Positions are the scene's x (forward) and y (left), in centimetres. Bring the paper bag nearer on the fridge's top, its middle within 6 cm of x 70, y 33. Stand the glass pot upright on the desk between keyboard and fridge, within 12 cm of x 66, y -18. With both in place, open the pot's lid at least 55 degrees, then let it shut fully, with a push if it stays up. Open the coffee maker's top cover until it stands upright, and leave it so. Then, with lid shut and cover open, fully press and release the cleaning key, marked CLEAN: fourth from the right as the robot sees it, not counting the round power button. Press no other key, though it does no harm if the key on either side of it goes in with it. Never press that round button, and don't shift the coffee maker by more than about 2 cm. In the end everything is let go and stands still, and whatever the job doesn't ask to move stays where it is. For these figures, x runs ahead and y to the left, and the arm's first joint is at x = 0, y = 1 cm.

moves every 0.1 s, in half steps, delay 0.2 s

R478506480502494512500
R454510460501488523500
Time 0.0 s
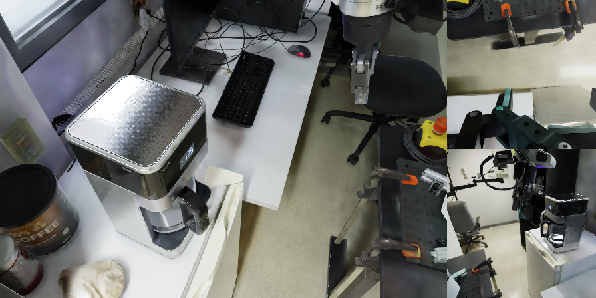C550 R569606373527596491462502408087e660511338

R449512451502484527500
R446512438503482531500
R445510434503480534500
R453508440501480533500
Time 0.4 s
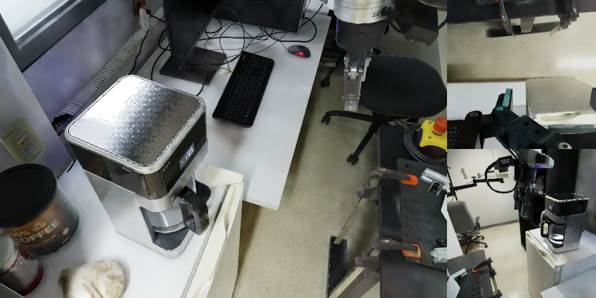C550 R562607369518598494466500406087e661511338

R451508439501480533500
R446510438501478536500
R451508445501480533500
R450510440503480534500
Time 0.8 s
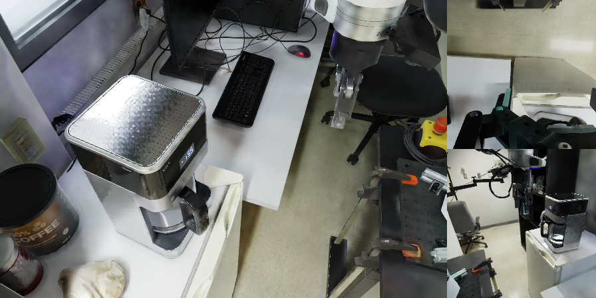C550 R552609360503600496474497403087e664511337

R446510438501478536500
R453508443501480533500
R451510442501480533500
R447510440501480536500
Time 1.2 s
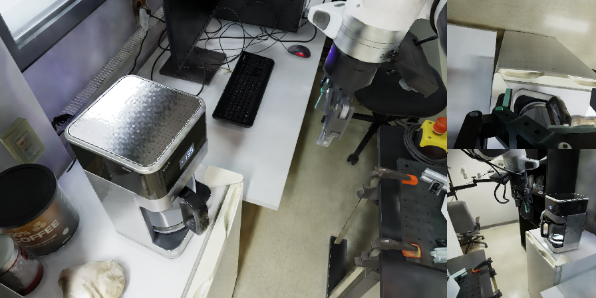C550 R543611351486599497484495401087e666512337

R451508445501480533500
R447512443503480531500
R441514439501478533500
R444514445502480530500
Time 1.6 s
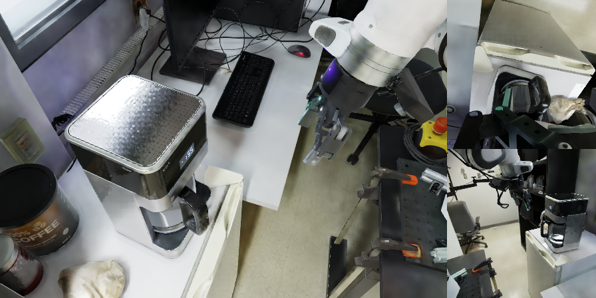C550 R534613343470595496494494400087e665512338

R441518442502480530500
R441516445503480529500
R444516448503480529500
R461514462503486519500
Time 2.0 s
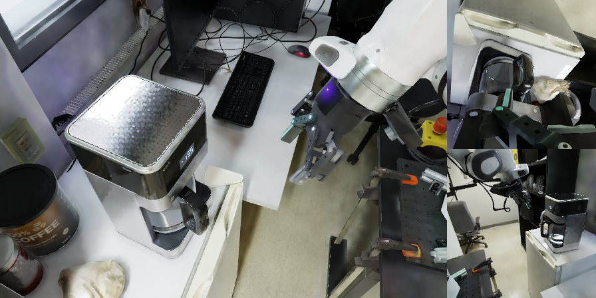C550 R526614334455589494504495400087e661511339

R466512471503488516500
R468508477502490514500
R469504479502490514500
R473506481502490514500
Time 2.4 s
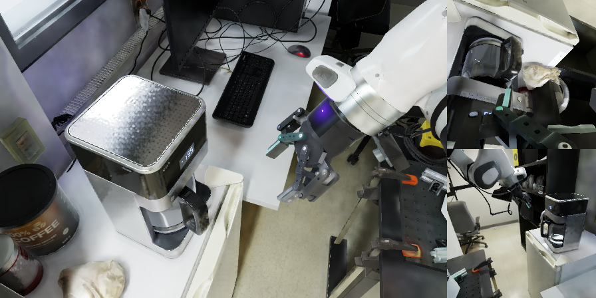C550 R519616328446584491512497401087e653510340

R476504484502492512500
R478504487502492509500
R480504488502494509500
R480502488502494509500
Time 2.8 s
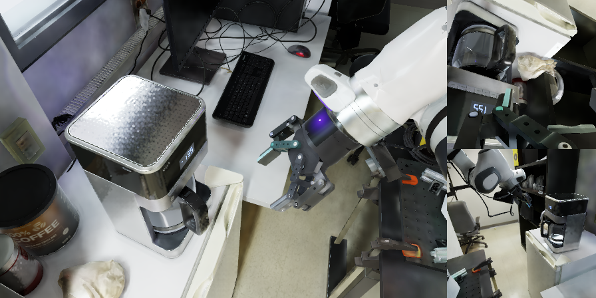C550 R516617325441580489515498401087e649510341

R477502488502494509500
R482502491502494506500
R485500497501496504500
R487498500
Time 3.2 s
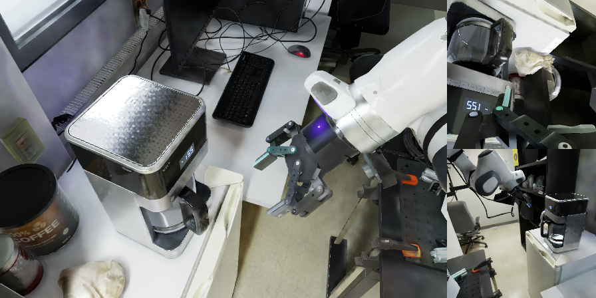C550 R514617323438578488517499402087e645510342

R487494500
R488494502
R490494501
R490496501
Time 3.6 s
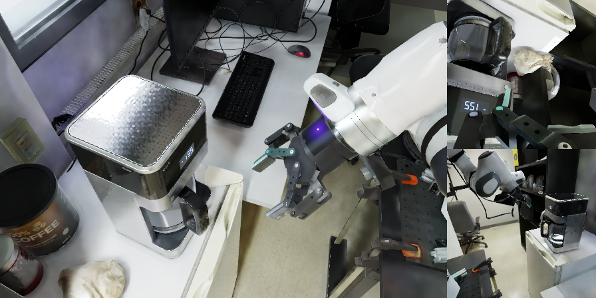C550 R514618322437577488518499402087e644510342

R494498499
hold
hold
hold
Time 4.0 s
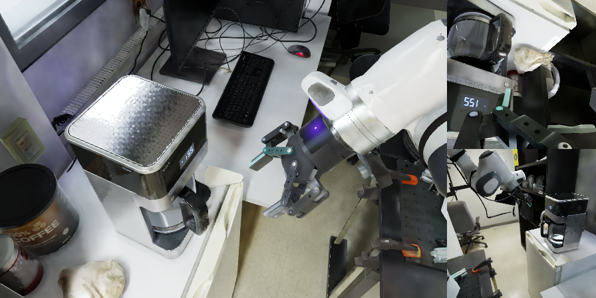C550 R513617322437577488519500402087e643510342

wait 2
R478518490501502502500
R458534478500504503500
R438552466500508503500
R424564462498510501500
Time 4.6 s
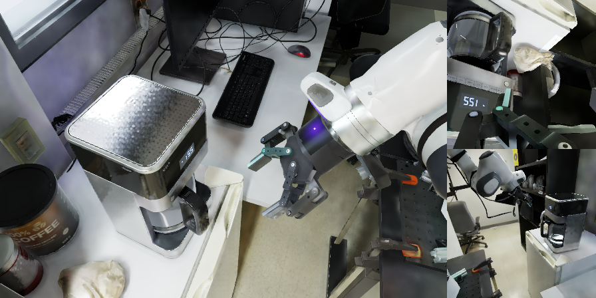C550 R512617322436576488519500402087e641510341

R417568460498512501500
R413568461500512503500
R413568461500512503500
R414566460497512503500
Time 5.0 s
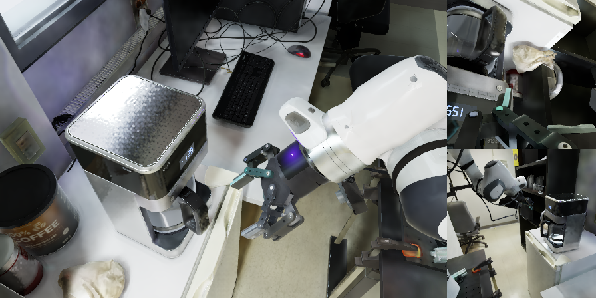C550 R503625317435575490516501401087e628513336

R414564460497512503500
R414564463497514503500
R414564460495514504500
R413562458497514505500
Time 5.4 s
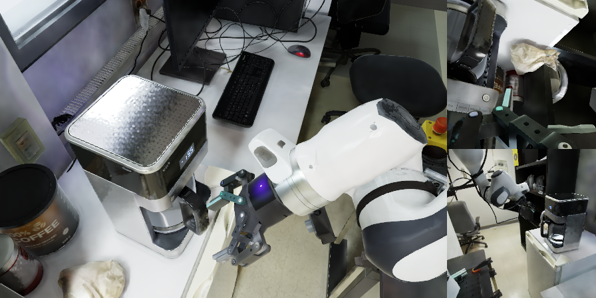C550 R492634311434575493512502401087e614519327

R412564464497514505500
R409564469497514505500
R412562472497514505500
R408562480497514505500
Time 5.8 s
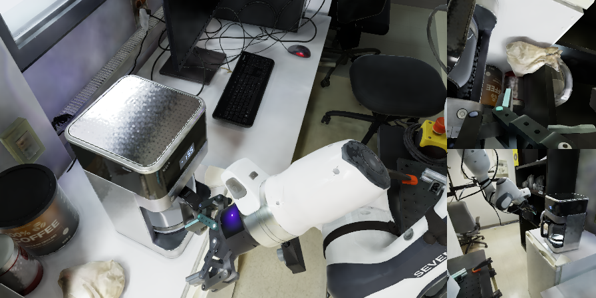C550 R482643306433574497507501400087e603528318

R408562486498516504500
R409560490497516503500
R408562496497516503500
R408562499496516501500
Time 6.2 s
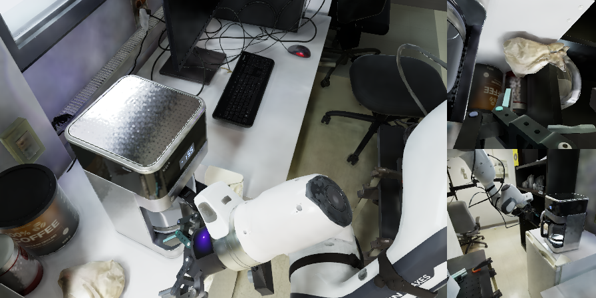C550 R470651303431572501501502400087e595539310

R407562505496516501500
R405564511496516501500
R405564514496518501500
R410562518496518501500
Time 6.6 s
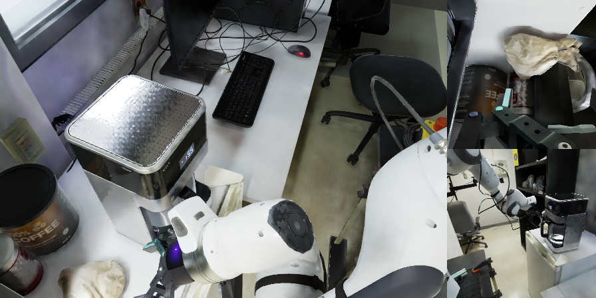C550 R458658303430571505495502400087e589552303

R429550512496514501500
R438546510496512501500
R447540511494510499500
R451536513494510499500
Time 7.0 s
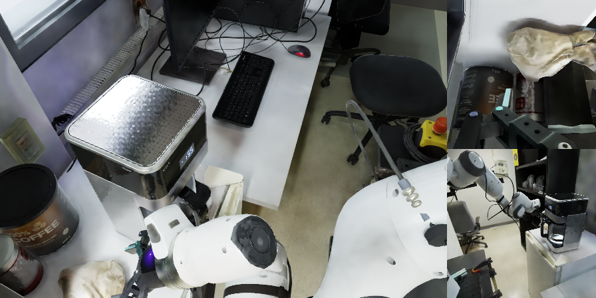C550 R448665306429570510489502401087e584565299

R458532515494510499500
R465530514496510498500
R470530514495510497500
R475528513495510497500
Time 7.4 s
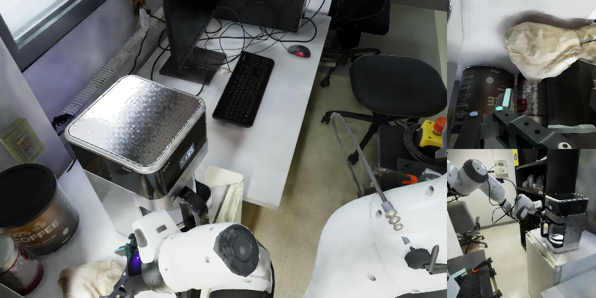C550 R441668306428569512486502401087e582574298

R479526512495510497500
R480524514495508497500
R480524514495508497500
R486522514495508497500
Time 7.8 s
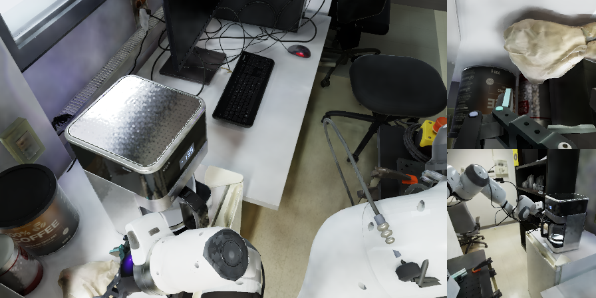C550 R438670307428568513484502401087e581579297

R490518516495508497500
R494516515495508497500
R497516515495508494500
R500514516495508494500
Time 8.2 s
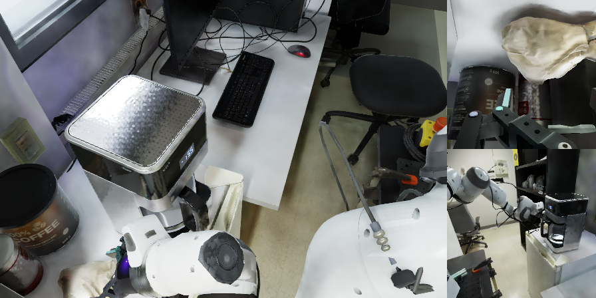C550 R436671307428568513484502401087e581582297

R500514516495506494500
R500510513496506495500
R501508510
R498504507
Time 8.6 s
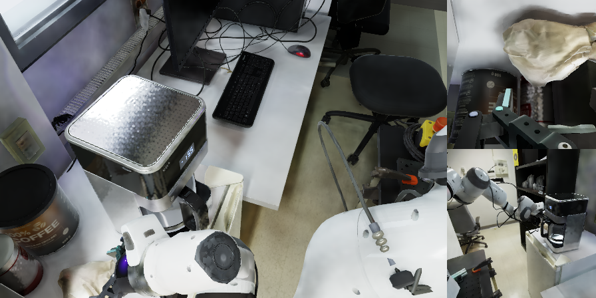C550 R436672308429569514482501402087e581582298

R498502504
hold
hold
hold
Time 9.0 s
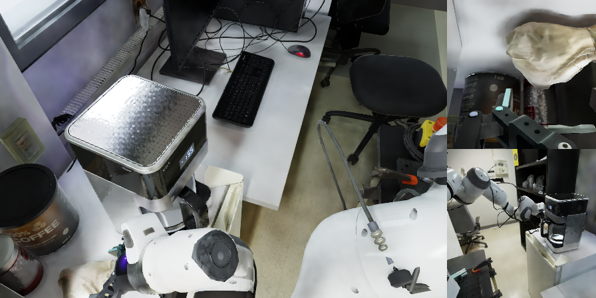C550 R436673309430570514480500402087e580583298

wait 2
R474512501
R451524504
R428532508
R414538512
R431532505
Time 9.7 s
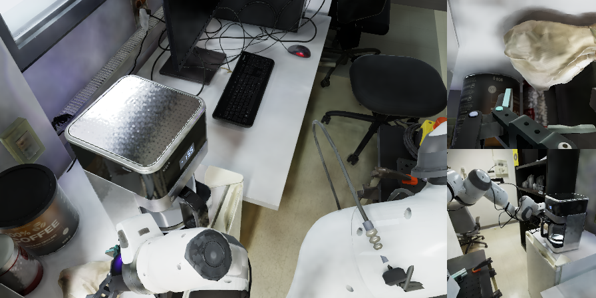C550 R433675309431571514480500402087e579586300

R439538499501496504500
R450542493501496504500
R461532488501496504500
R471532488501496504500
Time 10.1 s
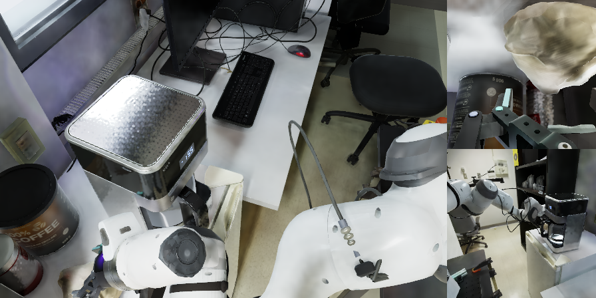C550 R424679312431571515479500402087e575598307

R481532487
R487530487
R489520491
R495520494
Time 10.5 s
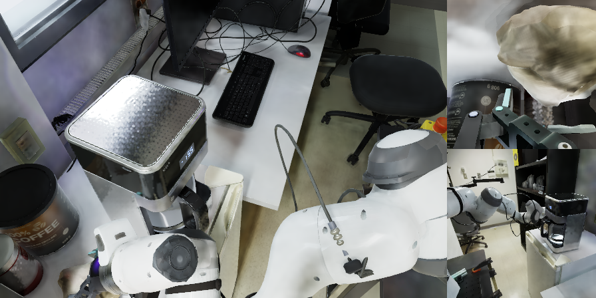C550 R421685311430570514480500402087e574607313

R497524497e495520528
R500524497e496518527
R502528499
R503532500
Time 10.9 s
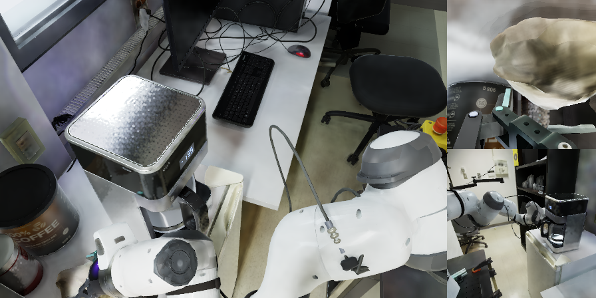C550 R420686310429569514481500402087e573610316

R506536501
R507534499
R508532501
R511530501
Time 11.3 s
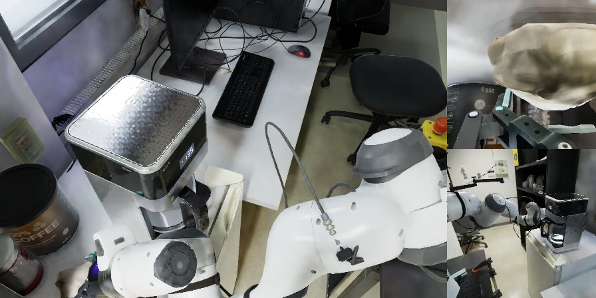C550 R419687310428568514481499402087e573612319

R511530501
R511530501
R511530501
R511528501
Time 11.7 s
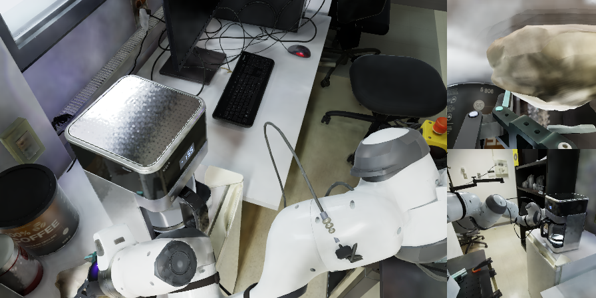C550 R419687310428568513481499402087e573613320

R511522501
R508518501
R508518501
R508518501
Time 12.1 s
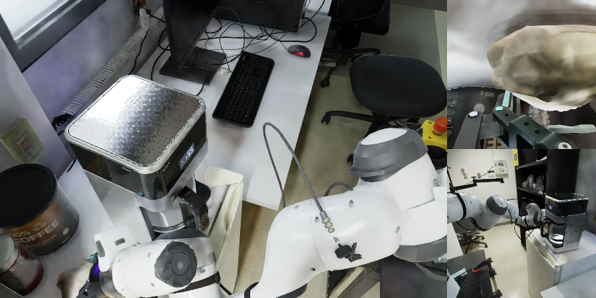C550 R419689310429569513481499402087e573614321

R508518501
R508518501
R508518501
R508518501
R508516501
R508516501
R508516501
R523512502
R537508503
R554508505
R568508506
R580510506502502493500
R590510505504502492500
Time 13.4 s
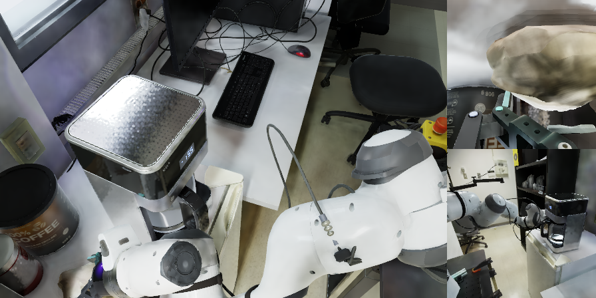C550 R420688311427567513481498402087e573611318

R598510504504502492500
R602510506502500490500
R602510506504500489500e519396442
R599510506504500489500
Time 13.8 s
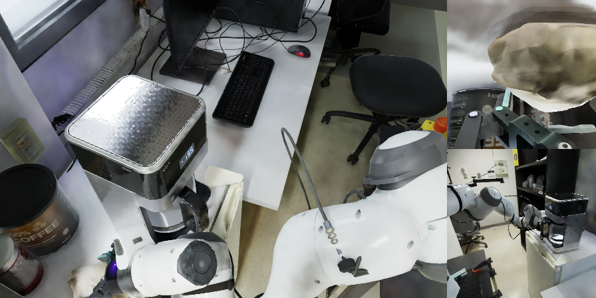C550 R426688311426566513481498402087e574603310

R592510504505500491500
R578510503505498491500
R572510502505498491500
R567510502505498491500
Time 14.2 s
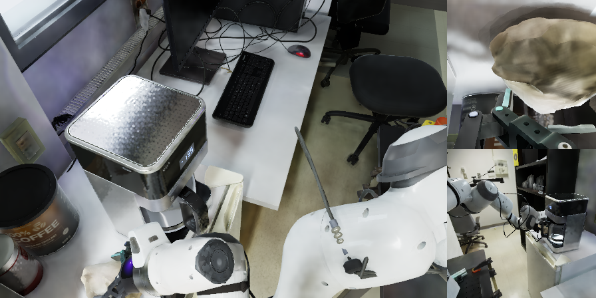C550 R433688312427567513480497402087e576595305

R564510501505498491500
R564508501505496491500
R564508501504496492500
R562508500504496492500
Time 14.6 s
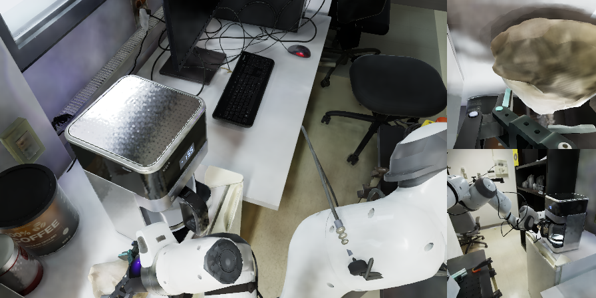C550 R437688312427567514480498402087e577592303

R557508499504496492500
R551508499505496493500
R546508498505496493500
R543508498505498493500
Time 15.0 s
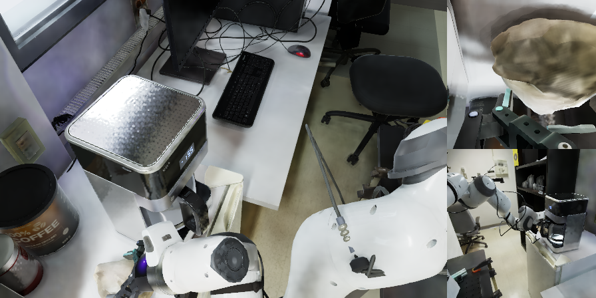C550 R440688312428568513480497402087e577589303

R541508499505498493500
R540508498505498493500
R538508502505498493500
R534510506503500495500
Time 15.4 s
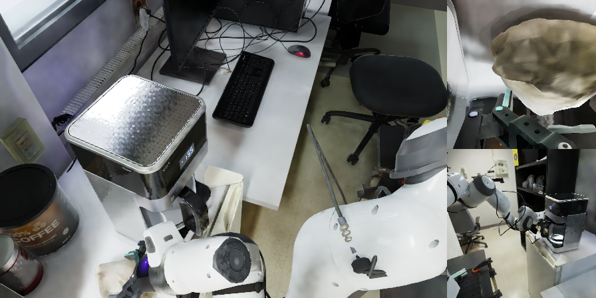C550 R441688312428568513481498402087e577588302

R524510514
R515510518
R508510519
R504510517
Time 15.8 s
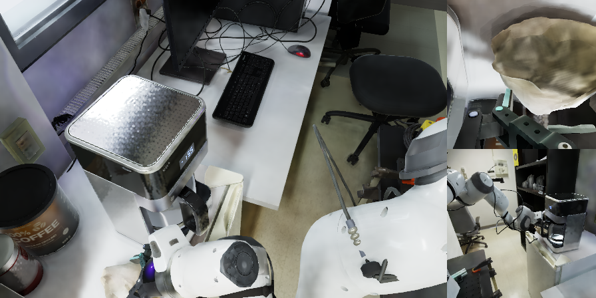C550 R444688310429569513482500402087e579586300

R500508516
R499508514
R497508513
R497508513
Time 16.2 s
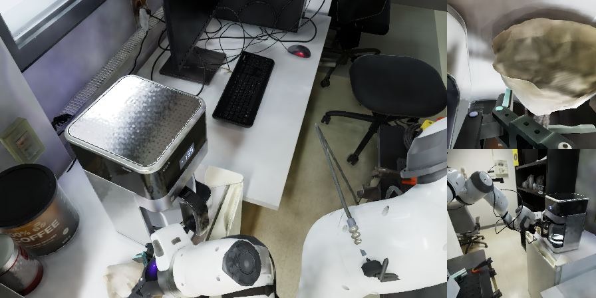C550 R445688311429569513482500402088e579584300

R497508513
R497508513
R496508511
R496508511
R496506511
R496506511
R496506511
R496506511
R495480504
R493452498
R501426489
R507402481
R534384469
R560374463
R586372462497500500500
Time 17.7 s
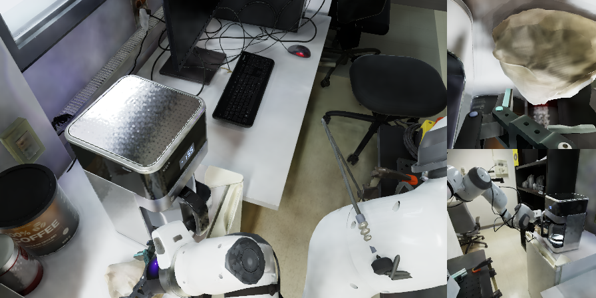C550 R447683310430570514482501402088e581579298

R601368465497496500500
R604362475496490498500
R603354486496484495500
R600346495495478494500
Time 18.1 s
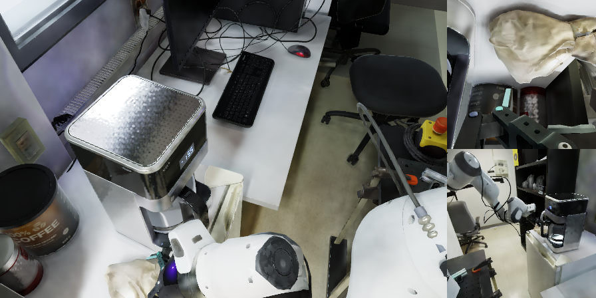C550 R460670303431571512484502401088e590562294

R567376499495482497500
R564372499493480495500
R534402500494486499500
R511426504494492502500
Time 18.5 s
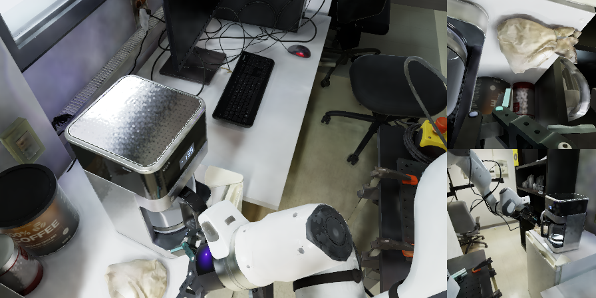C550 R475656301434574506494503400088e599542299

R491448508495498504500
R476462509497500505500
R468466509497502505500
R464466507497502505500
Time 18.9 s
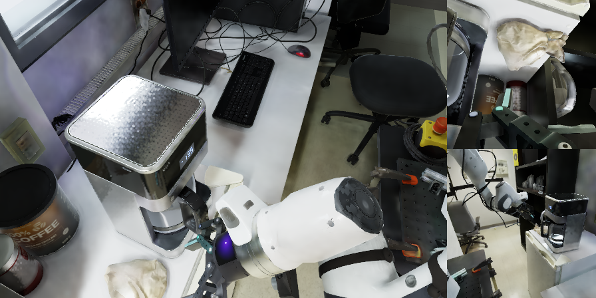C550 R482649300435576502499502400088e604533305

R464466507495504507500
R470474502497504505500
R480486498
R492498496
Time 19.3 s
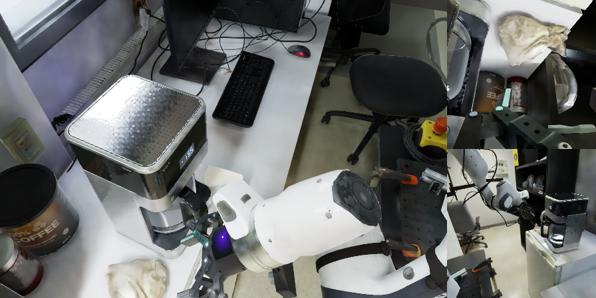C550 R480646302434575501500501400088e604532307

R497504497
R500506500
R500506500
R500506500
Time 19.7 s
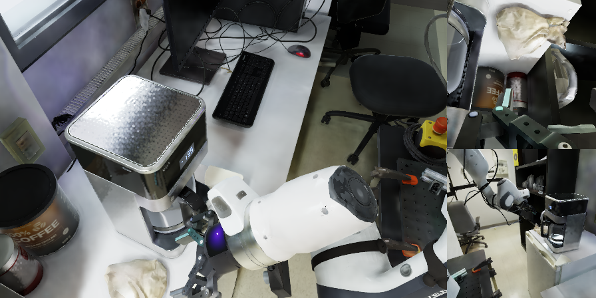C550 R478644301433574501499500400088e604532307

R500504500
R499504498
hold
hold
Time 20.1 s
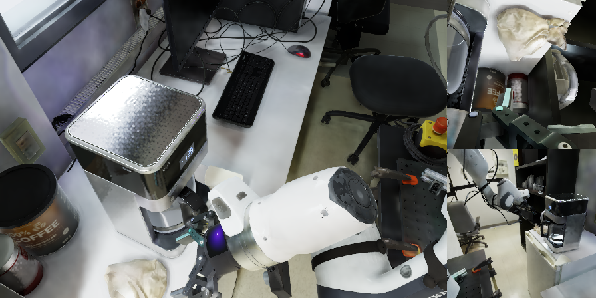C550 R478645301433575501498500400088e604532307

hold
hold
R500500500e498498507
R503504497496500498500e498498507
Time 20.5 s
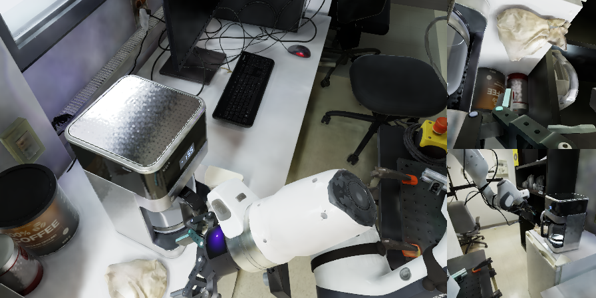C550 R478645301433574502498501400087e604533306

R506510492495500494500e496496511
R511516485492502491500e496494517
R516520482488504486500e495490522
R519522479487504485500e495488528
R525524479485506482500e494484536
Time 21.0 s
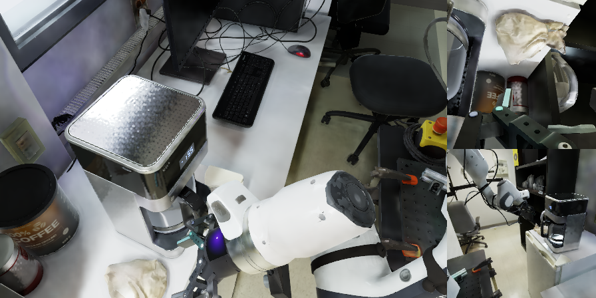C550 R479647300435576501497499400087e604533306

R530524483485508479500e495480544
R537522485485512476500e499476548
R544518490488514476500e501474551
R549514496489518478500e504472551
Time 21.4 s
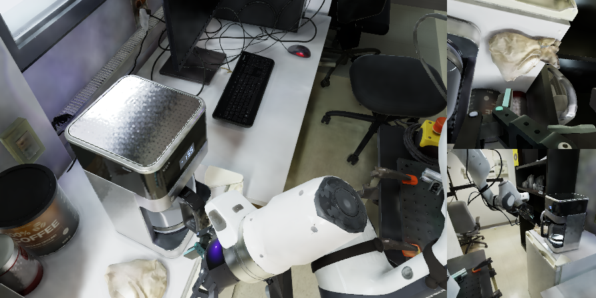C550 R481652297442581499493494400087e602533309

R549510503492520478500e505470553
R551508512495522478500e508470553
R549502521497524481500e511470553
R547496531503526485500e512470552
